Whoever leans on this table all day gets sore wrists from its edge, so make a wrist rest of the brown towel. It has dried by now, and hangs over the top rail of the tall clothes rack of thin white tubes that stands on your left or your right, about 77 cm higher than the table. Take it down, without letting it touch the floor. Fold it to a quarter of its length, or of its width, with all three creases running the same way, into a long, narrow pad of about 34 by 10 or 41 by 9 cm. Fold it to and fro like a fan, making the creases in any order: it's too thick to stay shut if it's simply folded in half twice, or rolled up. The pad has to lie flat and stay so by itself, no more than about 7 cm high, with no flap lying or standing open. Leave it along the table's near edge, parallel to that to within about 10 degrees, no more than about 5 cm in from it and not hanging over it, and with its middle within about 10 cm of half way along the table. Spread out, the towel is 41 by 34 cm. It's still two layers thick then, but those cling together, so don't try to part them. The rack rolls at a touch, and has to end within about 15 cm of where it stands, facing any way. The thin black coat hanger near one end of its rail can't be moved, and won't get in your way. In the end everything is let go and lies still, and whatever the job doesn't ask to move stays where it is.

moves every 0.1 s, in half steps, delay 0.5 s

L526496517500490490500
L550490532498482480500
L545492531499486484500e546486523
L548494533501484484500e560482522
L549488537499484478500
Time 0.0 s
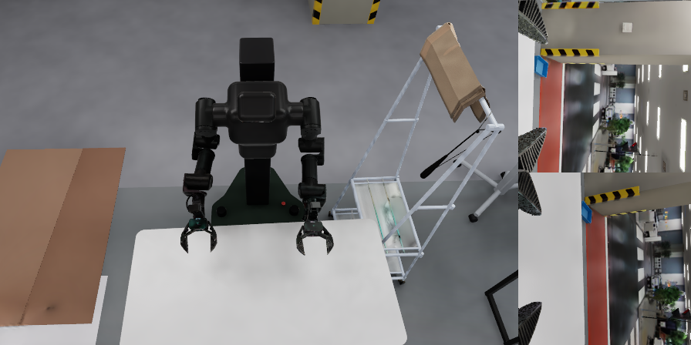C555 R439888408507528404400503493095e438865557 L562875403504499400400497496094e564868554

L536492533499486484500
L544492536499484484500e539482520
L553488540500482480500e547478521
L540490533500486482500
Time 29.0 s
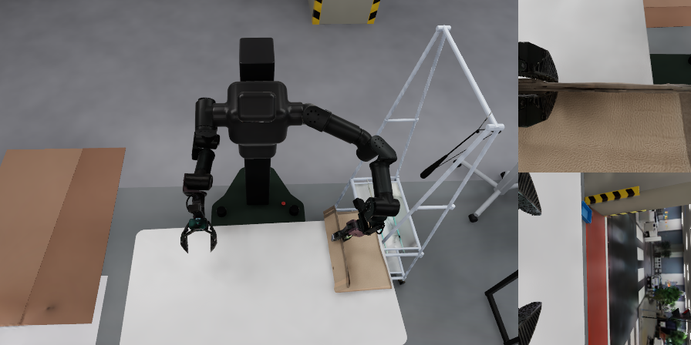C555 R439888408507528404400503493095e438865557 L590916445441581496581559507009e621823508

L458498456499470504492
L466498464499476504492
L468502466498476502492
L458500456498470502492
L465500471501480504492
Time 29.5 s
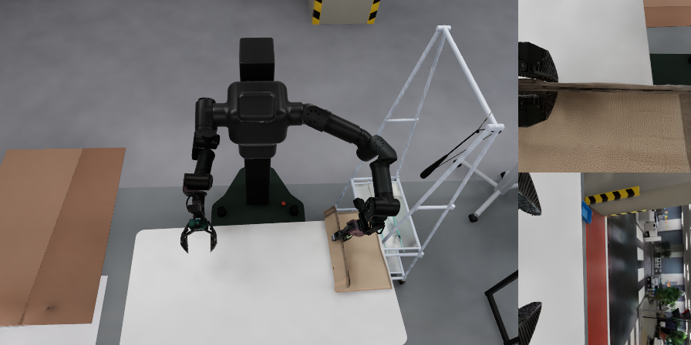C555 R439888408507528404400503493095e438865557 L589916445442581494581559508009e621823509

L464504473501478504492
L456500454498468502492
L462502473498480502492
L460502476499480504492
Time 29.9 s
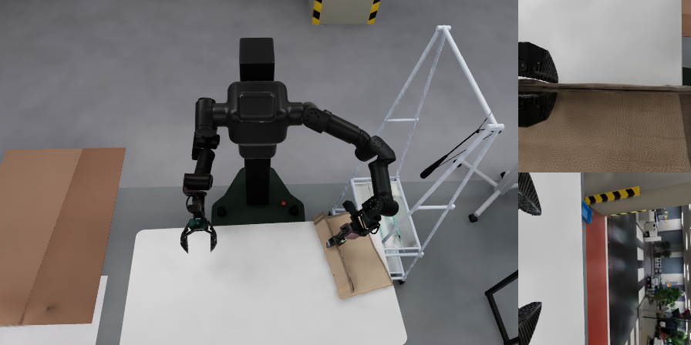C555 R439888408507528404400503493095e438865557 L580916434443580480575561526009e621826512

L454502457499470504492
L455500473499480504492
L454500475497478505492
L454500457497468503492
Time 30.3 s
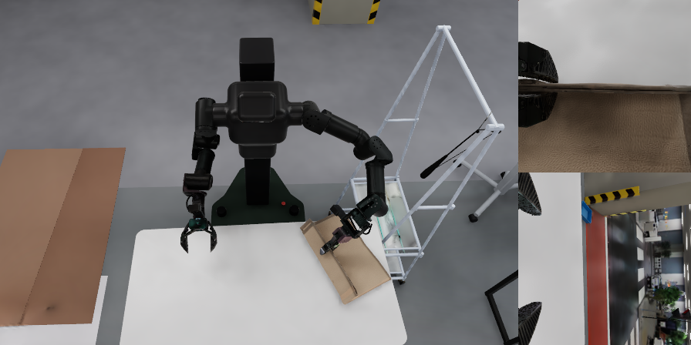C555 R439888408507528404400503493095e438865557 L574916428445579471569562537009e620829515

L456500475499480504492
L454498475497480505492
L458496456497468503492
L454494475497480505492
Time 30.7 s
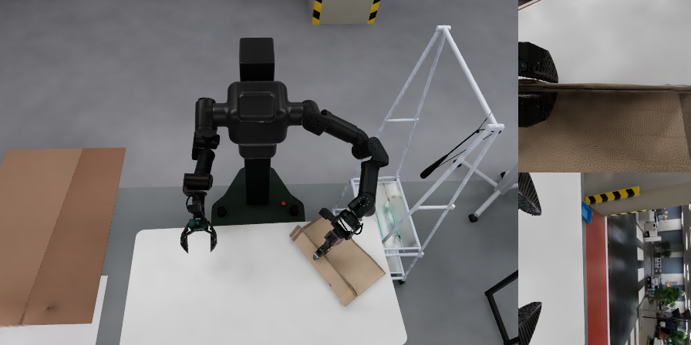C555 R439888408507528404400503493095e438865557 L567917421450577461561564548009e619833518

L457496472497480505492
L464498455496468501492
L441494451497464505492
L439496454497464505492
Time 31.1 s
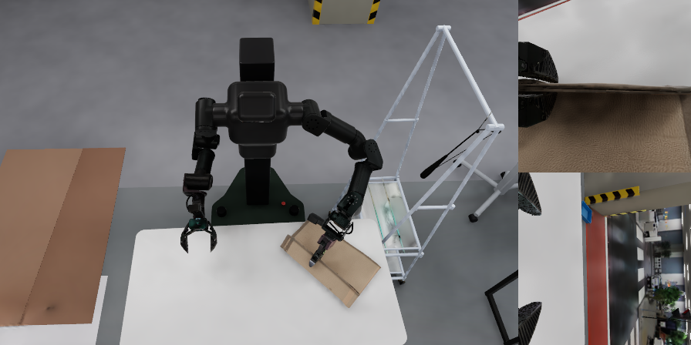C555 R439888408507528404400503493095e438865557 L560917413459576450549565558009e616838520

L445500452499462504492
L445500452499462504492
L450496449497464503492
L452494449497464503492
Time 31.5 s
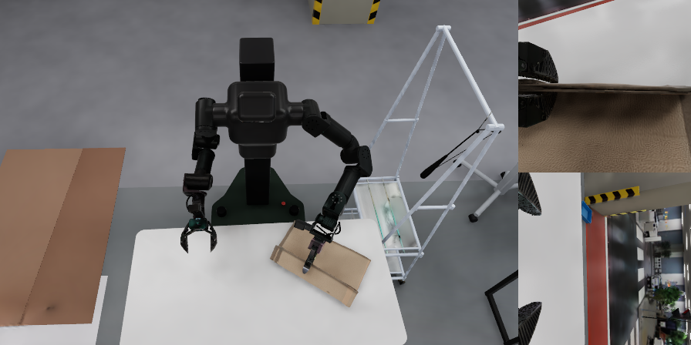C555 R439888408507528404400503493095e438865557 L553917405469574441536567565009e608847519

L457474444488466502492
L459458441482470502492
L470438443473478500492e442502465
L478422445467484499492e464496473
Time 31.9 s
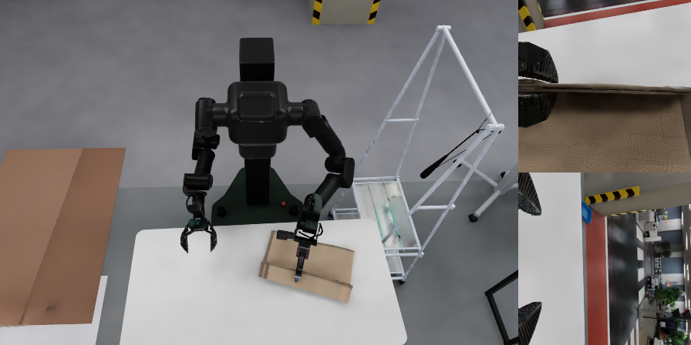C555 R439888408507528404400503493095e438865557 L543917394488573432513569572009e589859513

L487408450463492498492
L489406457461500498492
L499406465461500498492
L504408471463500498492
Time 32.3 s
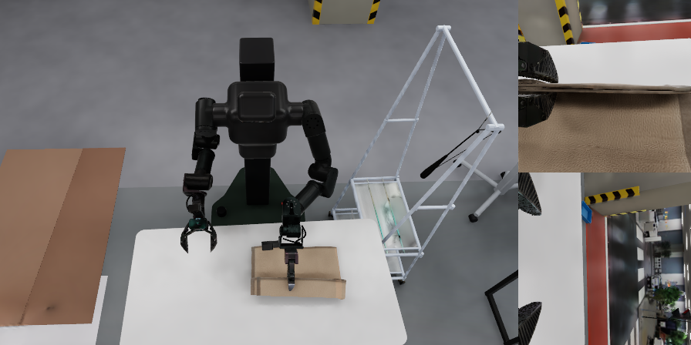C555 R439888408507528404400503493095e438865557 L536911384502566425498575566009e573863507

L503446483479500498492e509496494
L501482496494500499492e509496494
L500494498
L498494498
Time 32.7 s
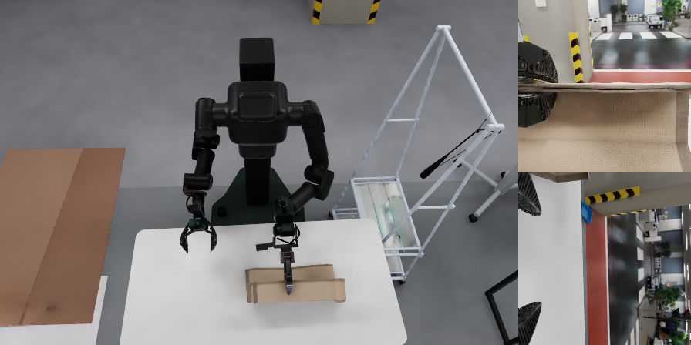C555 R439888408507528404400503493095e438865557 L534892374507543410497590543009e569863504

L498496498
L498496500
hold
hold
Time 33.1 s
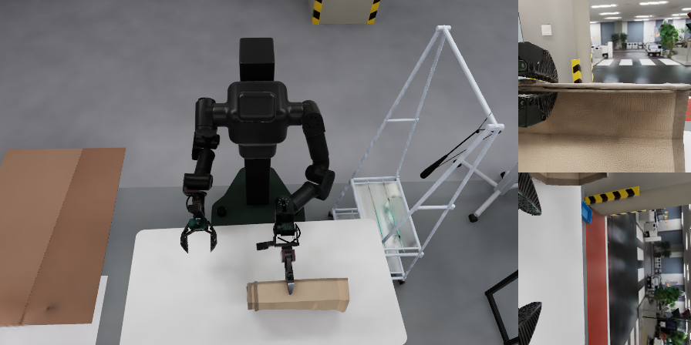C555 R439888408507528404400503493095e438865557 L535884371508532405497595531009e570863504

hold
hold
L501486524492500500492
L500474547484500499492
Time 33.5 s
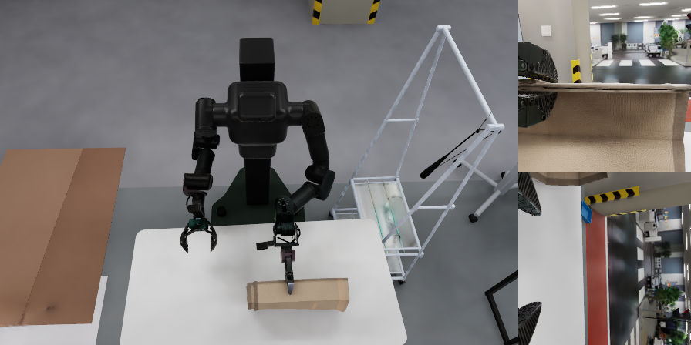C555 R439888408507528404400503493095e438865557 L535884371508531405497595531009e570863503

L494488567487500499492
L491502575494500499492
L492506559496502501492
L494518557502502502492
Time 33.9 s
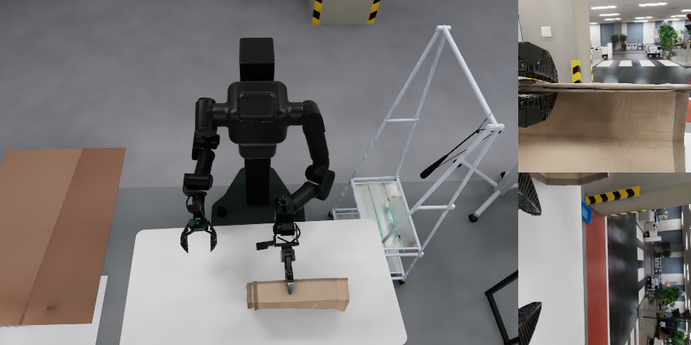C555 R439888408507528404400503493095e438865557 L535882371508529405498596529009e570863505

L497526562508500500492
L493522544506500501492e514500517
L493530536511500502492e513498512
L496540540516500501492
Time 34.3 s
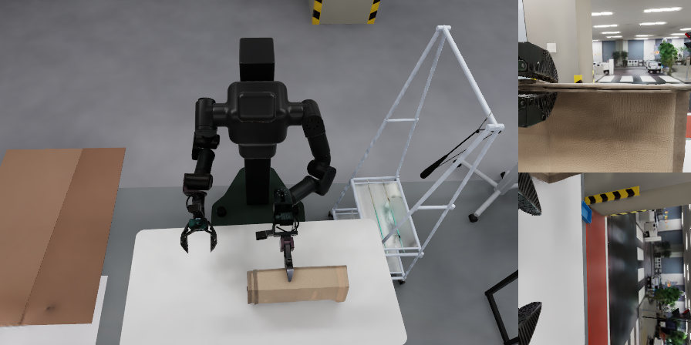C555 R439888408507528404400503493095e438865557 L534879383508521403498598521009e573866513

L494552540519502502492
L493562536521502502492
L499550513521500502492
L501536494521500502492
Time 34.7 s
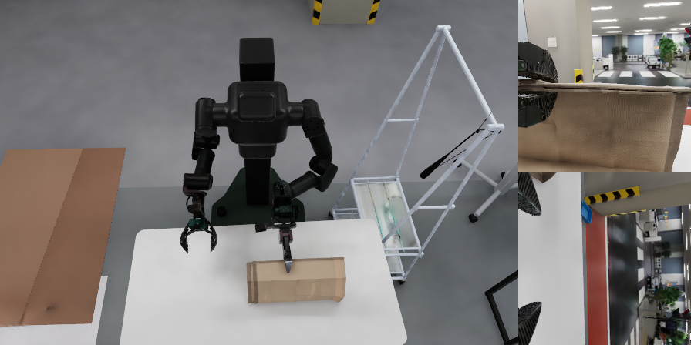C555 R439888408507528404400503493095e438865557 L534884394508526404498597526009e576867520

L504524460519500502492
L507516437516500501492
L508502451508498500492
L508510461508498500492
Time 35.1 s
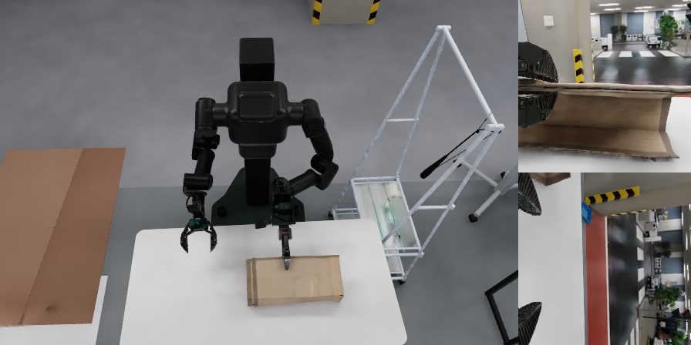C555 R439888408507528404400503493095e438865557 L533893400507538408497593538009e577867521

L503528467513500501492
L509524463510500500492
L509516474506498501492
L505518483506498501492
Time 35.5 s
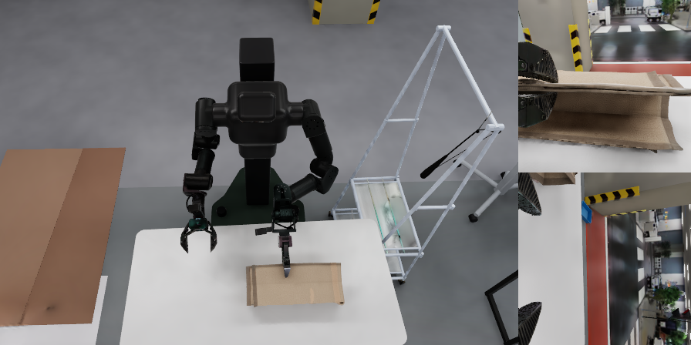C555 R439888408507528404400503493095e438865557 L533898393506549413496587549009e576865514

L501518485506500501492
L503516487506500501492e502490479
L504514489e504490479
L502510489504500499492
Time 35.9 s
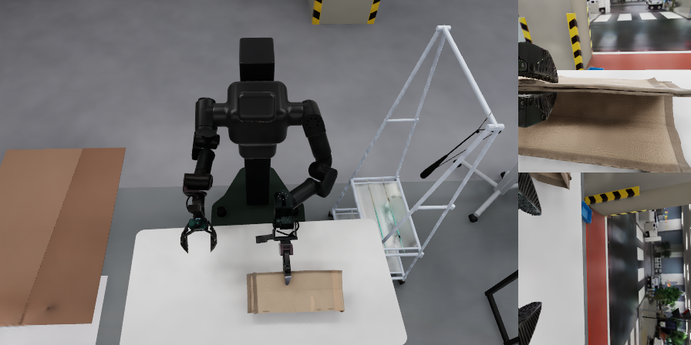C555 R439888408507528404400503493095e438865557 L534903387506555417496583555009e574864508

L502514491506500499492
L502514491506500501492
L499512496
L502504498
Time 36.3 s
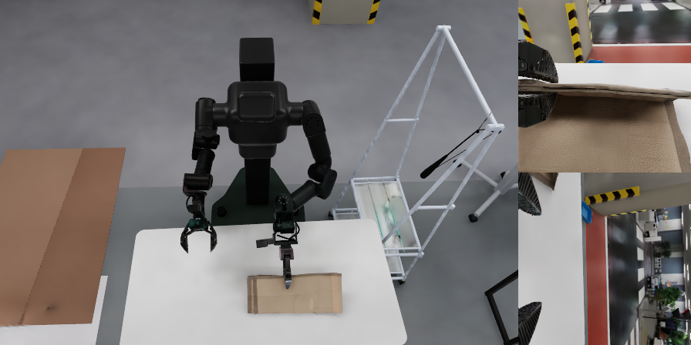C555 R439888408507528404400503493095e438865557 L534906384506559419495581558009e573863505

hold
hold
hold
L503480485485500499492
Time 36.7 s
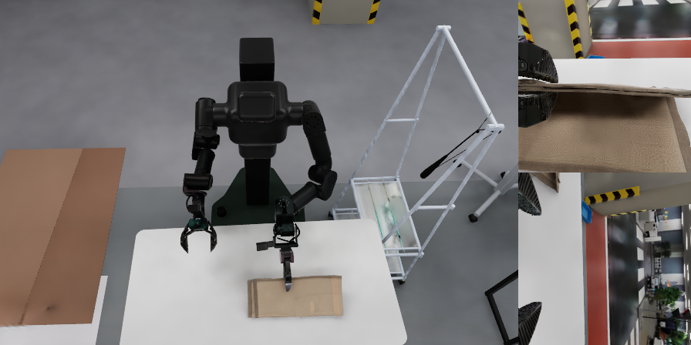C555 R439888408507528404400503493095e438865557 L534908383506561421495579561009e573862503

L504460471469500496492
L505444464463498498492
L502434461465500497492
L503418477465500497492
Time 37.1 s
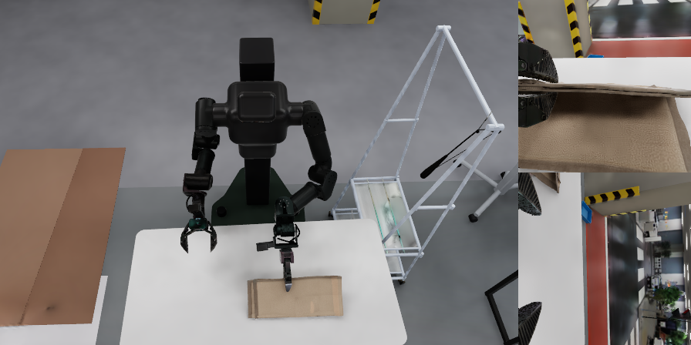C555 R439888408507528404400503493095e438865557 L534909383506561421495579561009e572862503

L502414498463500498492
L498426529469500498492
L498442549475500499492e523508532
L493464565481500498492e523508540
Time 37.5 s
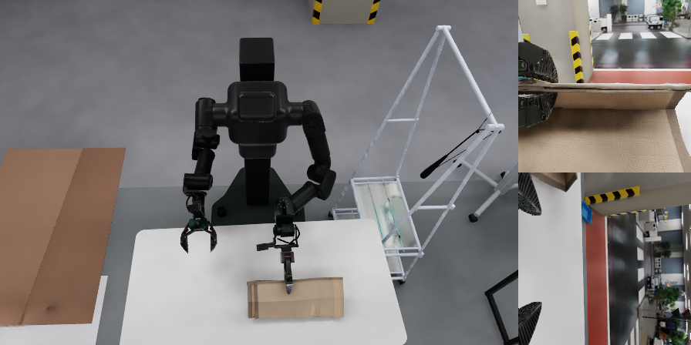C555 R439888408507528404400503493095e438865557 L535899376507543410496590543009e572863505

L489486572485502499492
L488502550494502499492
L494512548498500500492
L494508560
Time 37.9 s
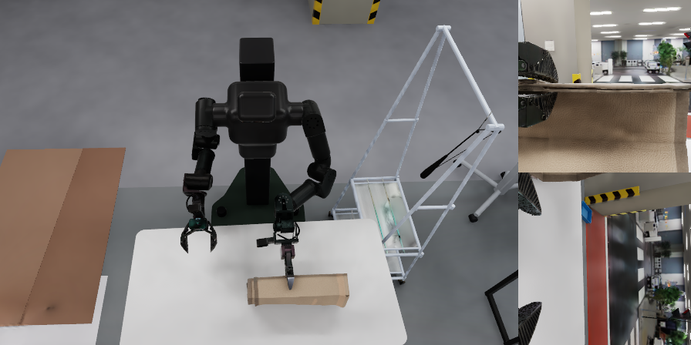C555 R439888408507528404400503493095e438865557 L535882377508519402498598519009e573864509

L492514557498500500492
L491522555
L493526563
L493528555
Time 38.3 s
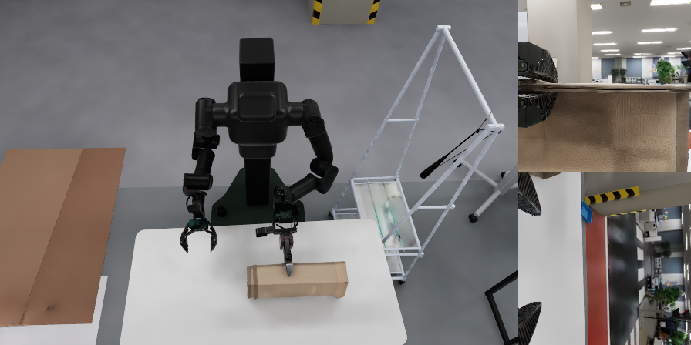C555 R439888408507528404400503493095e438865557 L534878389508509401499600509009e576866517

L493534553506502501492
L496538556510502500492
L494536548510500500492
L495540526518500500492
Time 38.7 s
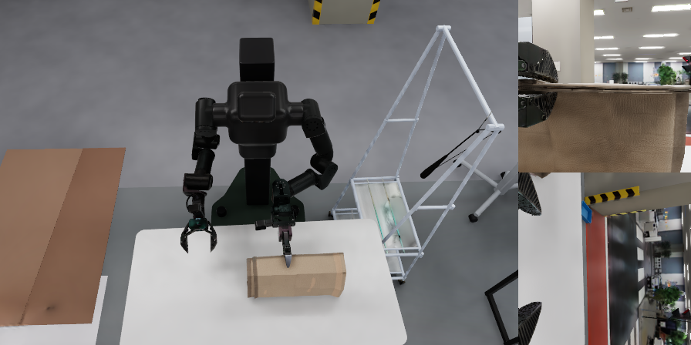C555 R439888408507528404400503493095e438865557 L533881399509508401499600508009e577867524

L496544511525500503492
L501536485529500504492
L501528465531500504492
L504508440525500501492
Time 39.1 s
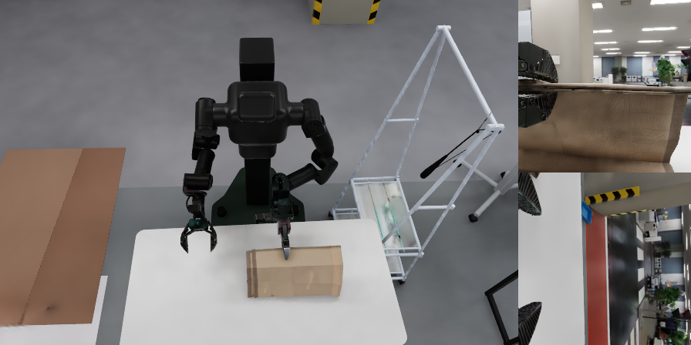C555 R439888408507528404400503493095e438865557 L533887409508512401499599512009e579868530

L507500427521500502492
L508496441515500501492
L507504447513500501492
L504522452516500501492
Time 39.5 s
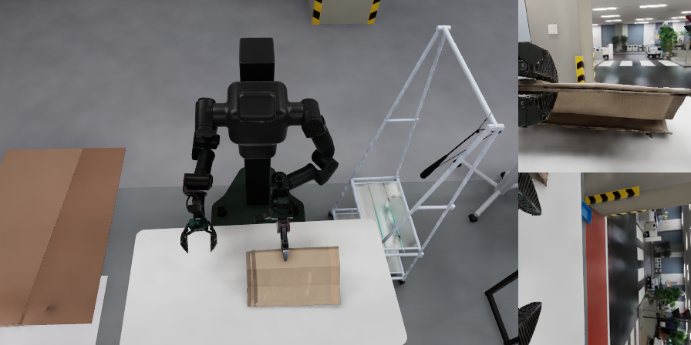C555 R439888408507528404400503493095e438865557 L532898409508536407497593535009e579867526

L506518452515500501492
L506512468510500500492
L505514476508498500492
L503520483508498500492
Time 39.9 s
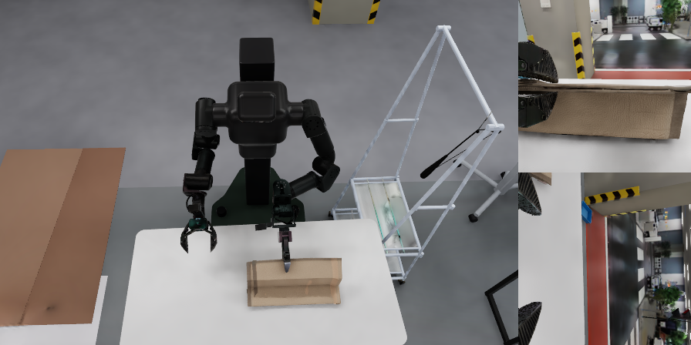C555 R439888408507528404400503493095e438865557 L533899399507547412496589546009e578865516

L503520485506500501492
L502516489506500501492
L502514491
L500512490504500501492
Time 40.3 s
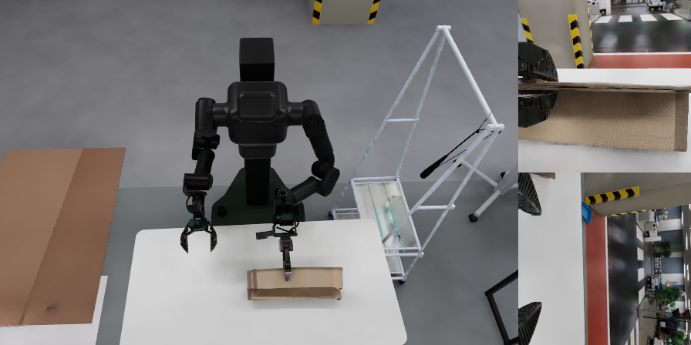C555 R439888408507528404400503493095e438865557 L534903391506555417496584555009e577863509

L500514492506500501492
L502510491
L501508494
L502504498
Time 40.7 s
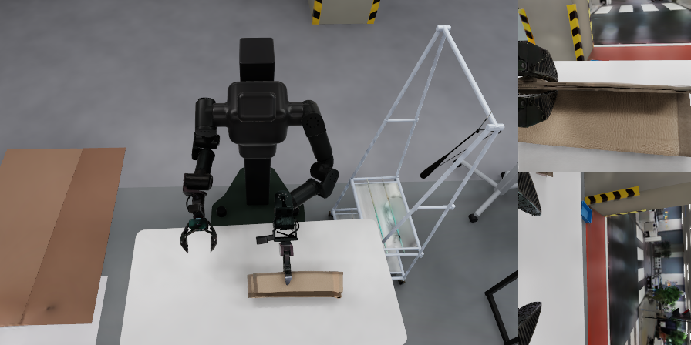C555 R439888408507528404400503493095e438865557 L534906388506559419495581559009e575863506

Le504496491
hold
hold
hold
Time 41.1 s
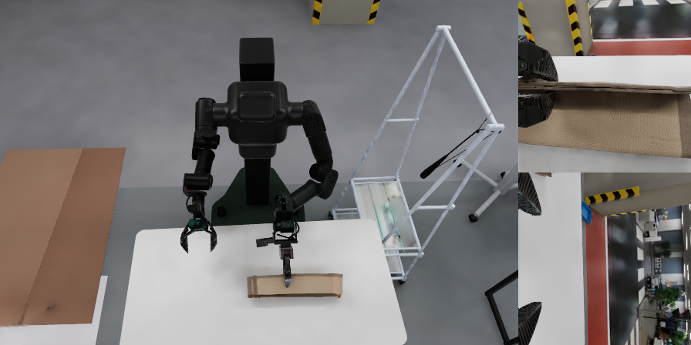C555 R439888408507528404400503493095e438865557 L534908387506561421495579561009e574862505

hold
hold
hold
hold
